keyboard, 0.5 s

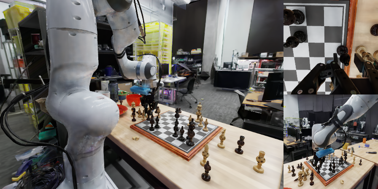R 41 319 803, 0 100 -1, -68 1 73, 36. Camera 387, 0 24 97, 100 0 0

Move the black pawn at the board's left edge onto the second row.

> a1 r18 s3 x35
